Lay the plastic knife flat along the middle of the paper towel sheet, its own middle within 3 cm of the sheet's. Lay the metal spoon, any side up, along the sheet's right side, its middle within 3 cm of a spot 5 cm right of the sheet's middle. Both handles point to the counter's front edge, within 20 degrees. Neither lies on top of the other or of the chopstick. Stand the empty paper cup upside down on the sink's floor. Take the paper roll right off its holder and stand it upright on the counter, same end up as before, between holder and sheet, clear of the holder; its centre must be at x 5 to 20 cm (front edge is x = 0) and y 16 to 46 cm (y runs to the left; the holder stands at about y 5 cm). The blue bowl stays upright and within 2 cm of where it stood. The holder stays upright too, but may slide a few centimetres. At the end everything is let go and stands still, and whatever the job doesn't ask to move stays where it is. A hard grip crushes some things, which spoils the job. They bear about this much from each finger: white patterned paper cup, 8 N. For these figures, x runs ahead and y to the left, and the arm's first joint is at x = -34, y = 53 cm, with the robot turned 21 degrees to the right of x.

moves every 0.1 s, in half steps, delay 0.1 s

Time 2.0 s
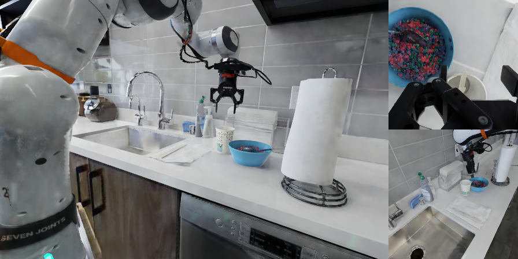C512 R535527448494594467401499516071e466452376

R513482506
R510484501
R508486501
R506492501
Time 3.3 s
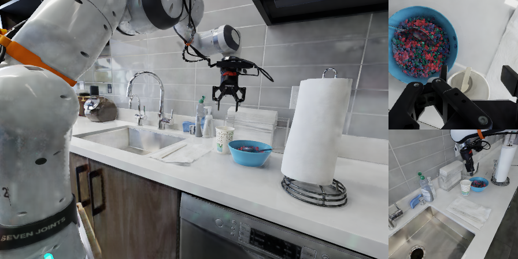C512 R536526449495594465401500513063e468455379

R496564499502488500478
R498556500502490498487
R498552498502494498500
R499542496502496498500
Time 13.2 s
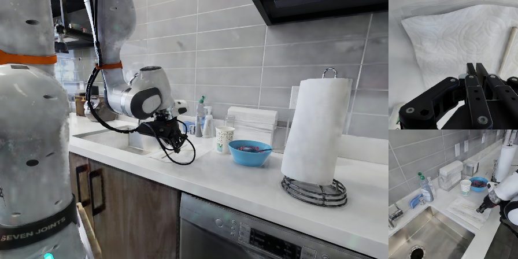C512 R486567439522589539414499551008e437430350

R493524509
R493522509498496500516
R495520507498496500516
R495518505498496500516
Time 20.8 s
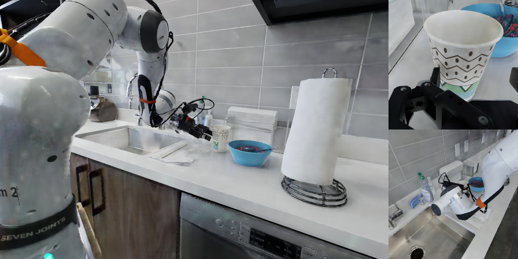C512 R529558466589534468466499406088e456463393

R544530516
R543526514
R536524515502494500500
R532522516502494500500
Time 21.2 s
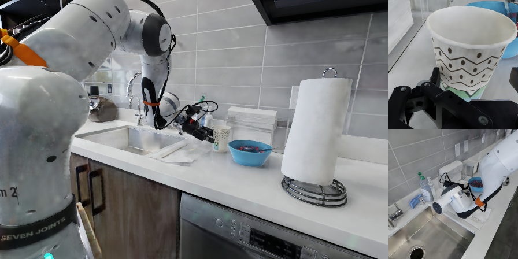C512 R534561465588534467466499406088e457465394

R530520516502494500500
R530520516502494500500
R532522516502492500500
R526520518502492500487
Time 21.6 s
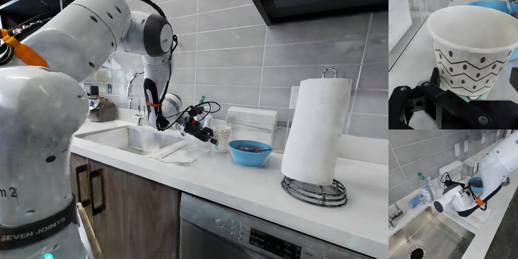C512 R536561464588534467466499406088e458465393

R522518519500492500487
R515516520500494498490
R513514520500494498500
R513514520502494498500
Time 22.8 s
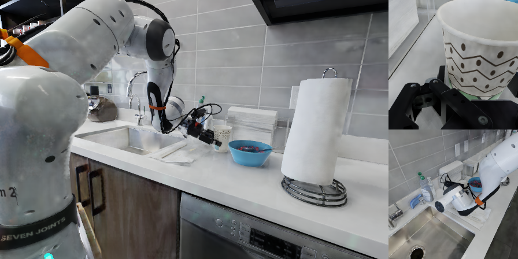C512 R539564467589534470468500405075e460467394

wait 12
R499472496
R497444496
R481408487
R465382477
R465406473496500503500
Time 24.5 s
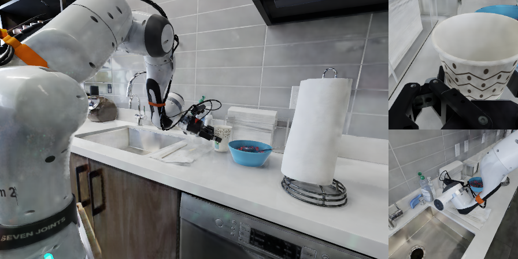C512 R538555468590534472469503405075e458463392

R474438470494502503500
R484472472492502503500
R491494475492504503500
R495504479492504503500
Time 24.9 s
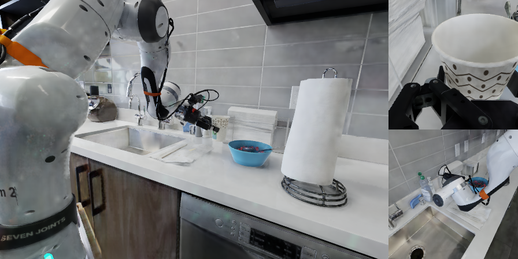C512 R535547467590534473470503405075e456457388

R496500481494504503500
R498498488494504503500
R499494494
R498494498
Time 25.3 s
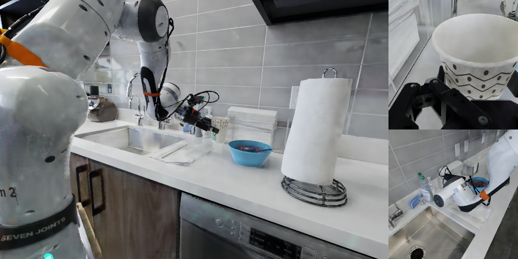C512 R535548465589534470469500405075e456457388

R500494502
R500496502
hold
hold
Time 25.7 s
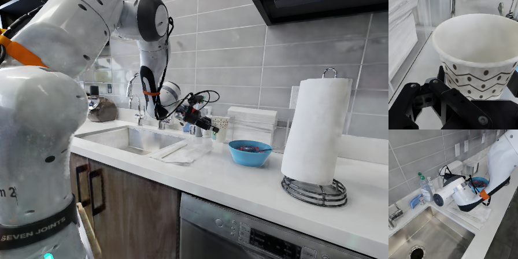C512 R535547464589534470468499405075e456456387

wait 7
R490502481508502515500
R479504457514502530500
R472502438519502543500
R468496421522500549500
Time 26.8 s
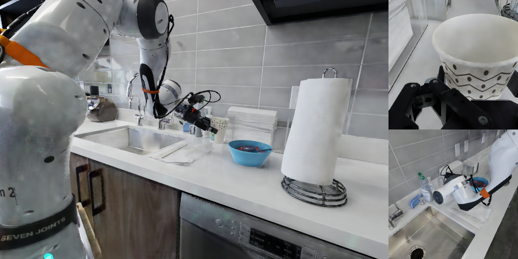C512 R532549462584545469465499406075e456453383

R465492413523498552500
R460494408523498552500
R458498406524498550500
R456504405524498550500
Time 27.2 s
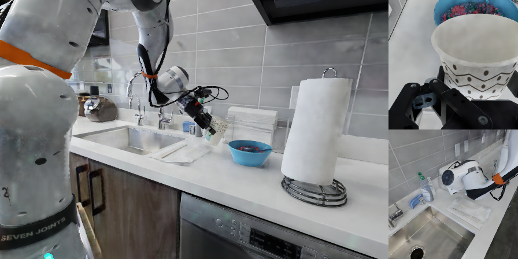C512 R528548451567569473463500407075e455442370

R460510406524498550500
R464514408524498550500
R472518409524500548500
R477520412526500548500
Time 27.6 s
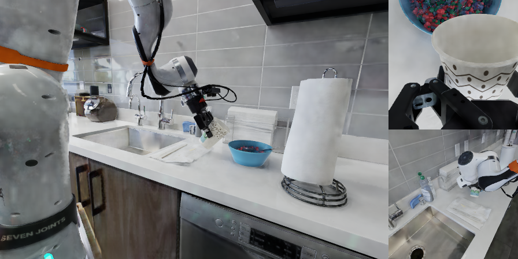C512 R523551438541589482461499408075e450434357

R481524415526500546500
R485524417526500546500
R487524418526502546500
R489522418524502544500
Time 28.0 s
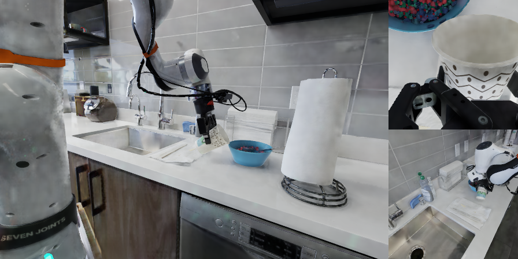C512 R519556426514599492460499409075e448432350

R492522422525502542500
R495520431522502535500
R498516441518502529500
R498520455513502522500
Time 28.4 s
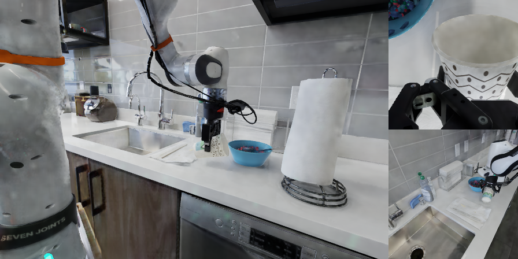C512 R518559418496600502458500409075e448431347

R496522469510500519500
R497524479506500515500
R500526484504500513500
R504528486504502513500
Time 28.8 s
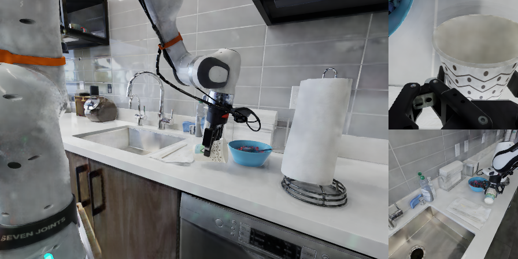C512 R517561415487599507458501409075e449431347

R506528485504502513500
R510526485504502513500
R512524487504502513500
R513516492503502508514
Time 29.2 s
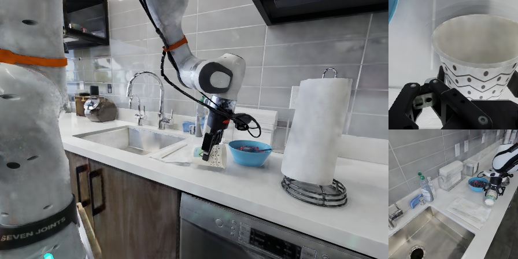C512 R516565414481598509458500409076e452432347

R515510494501502504514
R515506496502500502510
R515504496
R515502496
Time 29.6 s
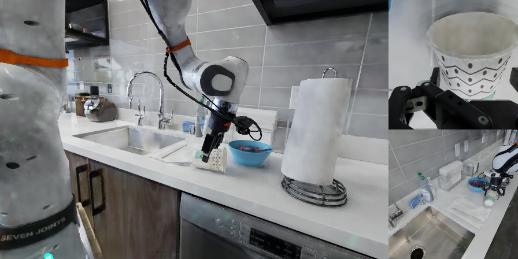C512 R516565414480597510458500409088e453433348

R515502496
R513504496
R508504497
R504504499
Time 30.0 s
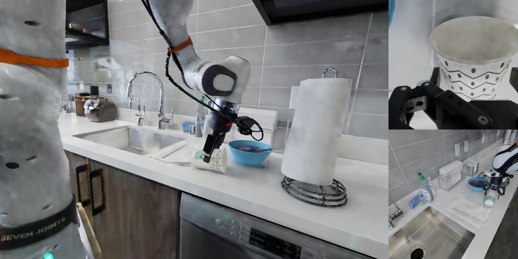C512 R518566413479597510458500409088e454433348

hold
hold
hold
hold
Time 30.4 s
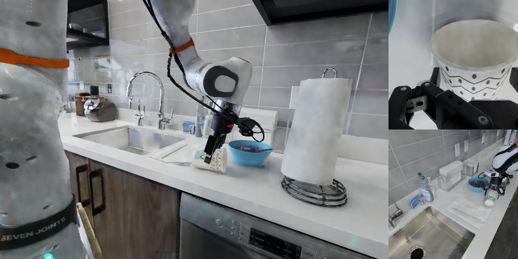C512 R518566414479597510458500409088e454433348

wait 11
R496498501495500491500
R492496503492500485500
R487496504483500463500
R484496502475500444500
R473494503471500430500
R465490503472500424500
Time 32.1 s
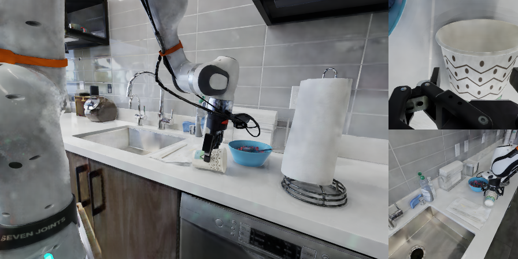C512 R517566415498600498459497409088e450432348

R463490503474500422500
R467494504476500422500
R473500507478498424500
R475506507475498426500
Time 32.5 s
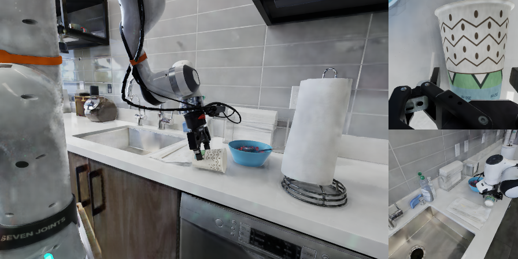C512 R512565415537591481460497408088e444431350

R479508509475498426500
R478514517477498428500
R481520524480496437500
R486522530485496446500
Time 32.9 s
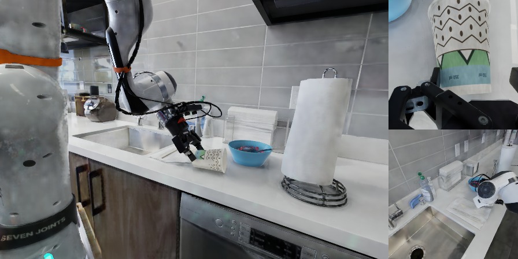C512 R508564413567567469461497408088e444432355

R494524531491496460500
R498524530496498471500
R503522527498498484500
R503518523501498490500
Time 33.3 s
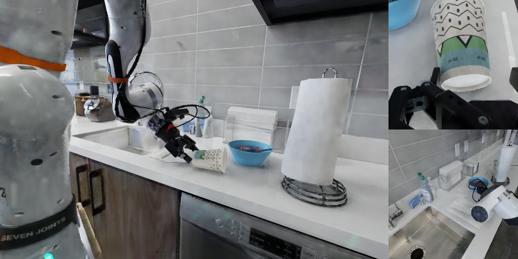C512 R507565415577553465460497408088e447436363

R503514523505496495500
R501512520504496497500
R500512518504496497500
R500512516504496497500
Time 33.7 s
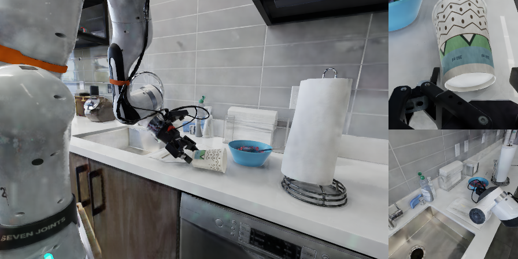C512 R508566416578552465460498408088e449437365

R498512514504496497500
R497510510
R497506506
hold
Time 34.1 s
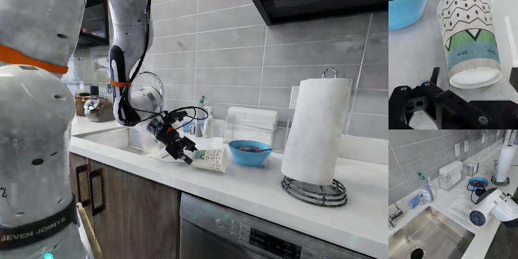C512 R507567417579551467462500408088e449438366

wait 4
R504502497500498500500
R509506495500496500500
R513512494500494502500
R513518490500492502500
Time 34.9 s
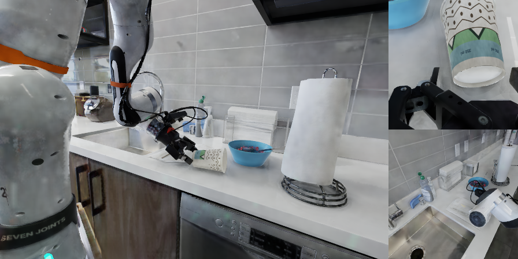C512 R508567418580551469464500407088e450438367

R516522486500492502500
R510522485501494504479
R506520487501496504479
R502514488501498506482
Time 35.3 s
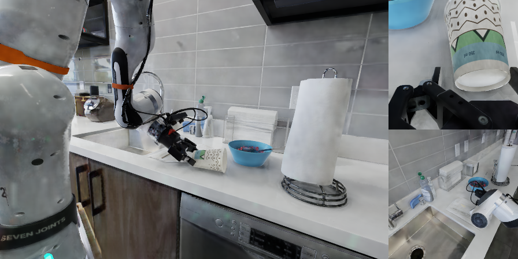C512 R510568418582549471466500406076e450439367

R501512490503498506492
R501512490503500506500
R501512490503500506500
R501508490
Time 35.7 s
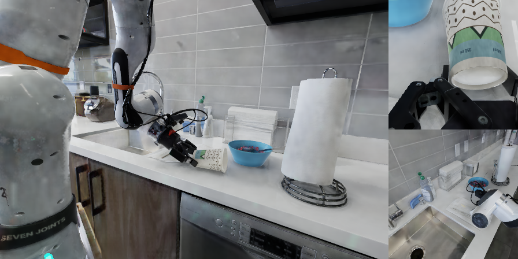C512 R510570417581551471466500406067e451439367

R501502492
R501496496
R500492498
R500492500
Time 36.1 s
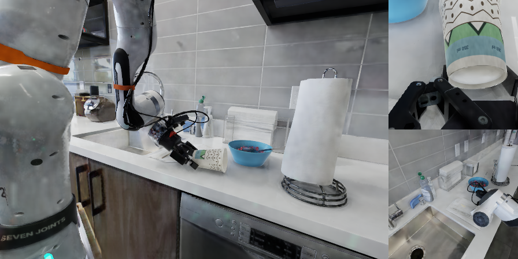C512 R510571417580552471466500406067e451439366

R500492500
R498496500
R498498500
hold
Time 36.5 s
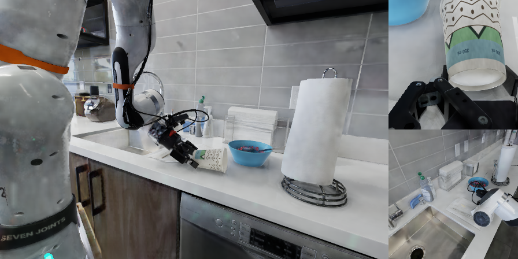C512 R510570416581552472467500406067e450438366

hold
R510502497
R523504493
R534506488
R542506485
R545508484
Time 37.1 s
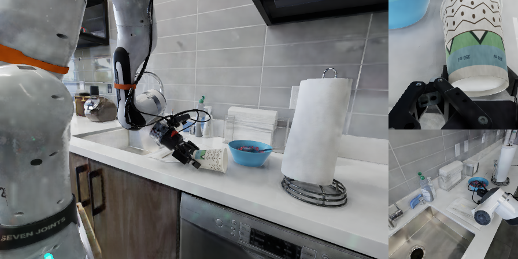C512 R514570415581552472467500406067e451438365

R542508485
R536496489
R529484492
R519462496
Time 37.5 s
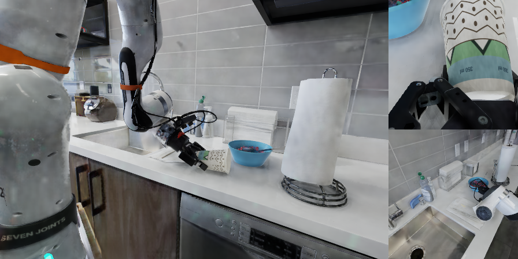C512 R520570413581552471466501406067e452437363

R512442500
R506428499
R499422494
R495444491
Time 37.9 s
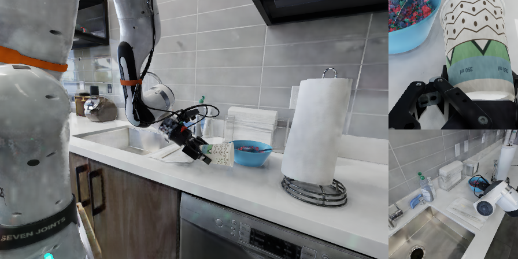C512 R521562414582551473467502406067e449435360

R493466489
R493488491
R493500491496502503500
R493504493495502505500
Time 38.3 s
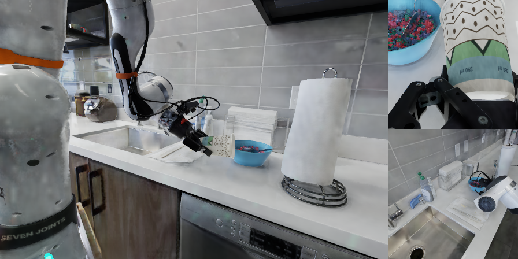C512 R521557413582550473468502405067e445433356

R495504495496502503500
R496502497
hold
hold
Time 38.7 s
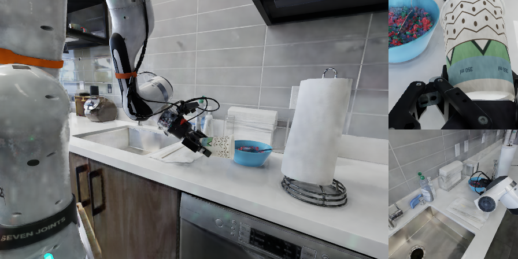C512 R521558413581551472467500406067e445433356

hold
hold
hold
hold
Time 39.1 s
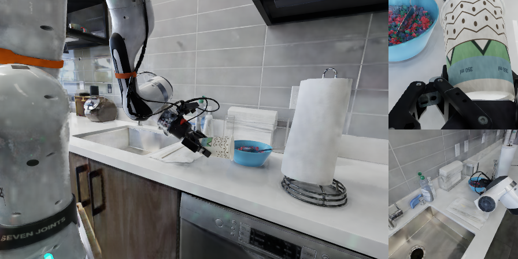C512 R521558413581552472467500406067e445433356

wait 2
R477494519501502504500
R455490538503506508500
R434486554505506511500
R445484547503504508500
R443484547503504508500
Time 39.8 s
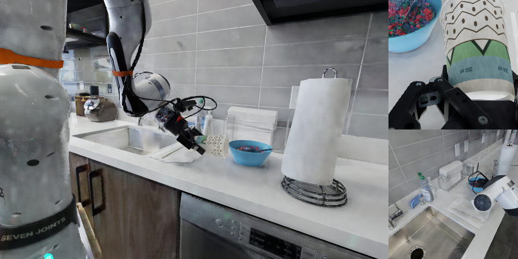C512 R513556419577557471464500407067e444433357

R439486546503504508500
R432484554505506511500
R446488543503504508500
R445488547503504508500
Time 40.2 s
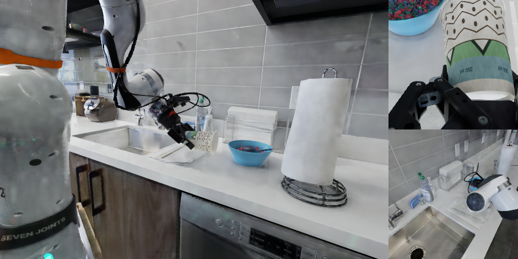C512 R504554426573562471462501407067e442433358

R443490549503504508500
R434492558503506510500
R447496547501504508500
R447500553501504508500
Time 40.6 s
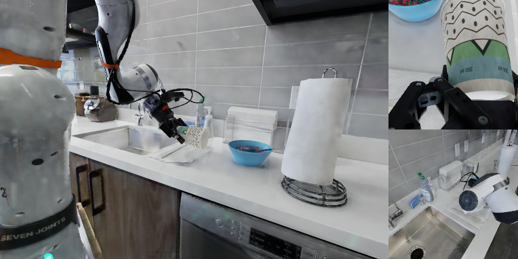C512 R494552433569566471461501408067e440433359

R444504557501506510500
R435506564503506510500
R449508554501504508500
R448508558501504508500
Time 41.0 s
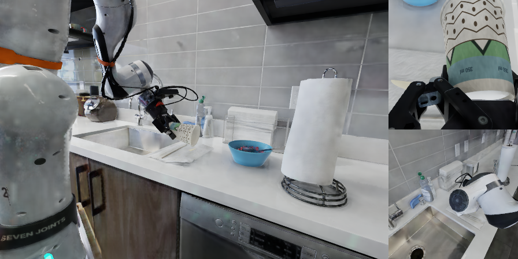C512 R485550441565570472459501409067e441434362

R446510559501504508500
R436508568501504510500
R450510556501504508500
R448510560501504506500
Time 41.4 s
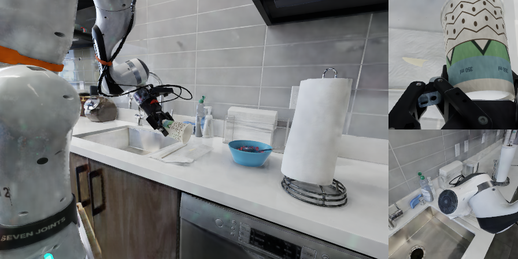C512 R477550448562573473459501409067e441436366

R445512561501504506500
R438512571501504508500
R450512558501506506500
R447514562501506506500
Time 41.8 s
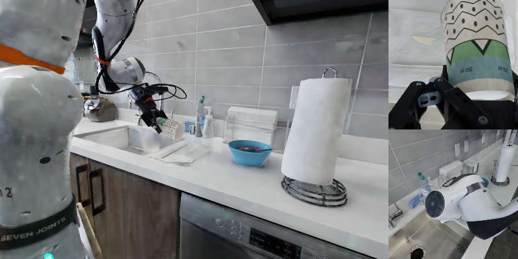C512 R469549457559576474460500408067e442439371

R445514563501506506500
R436514572503506506500
R448516558501506504500
R446518559503506504500
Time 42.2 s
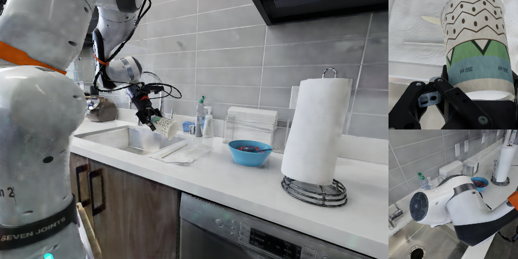C512 R461549465556579475460500408067e443442376

R443520563503508504500
R436518572503508506500
R448518560501508504500
R446526559503508506500
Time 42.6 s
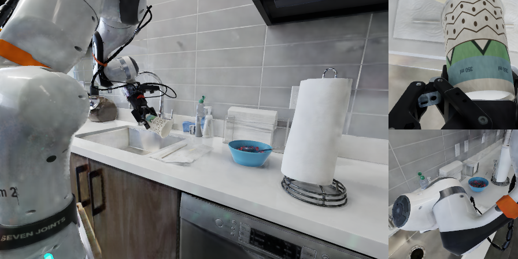C512 R452549474553582477460500408067e442447383

R443534561503508506500
R436540568505508509500
R449536554503508506500
R447546553503508506500
